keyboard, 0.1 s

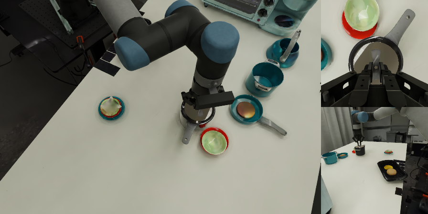R 120 614 321, 0 100 0, -98 0 -18, 12. Camera 730, -1 89 45, 100 1 0

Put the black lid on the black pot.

> z40
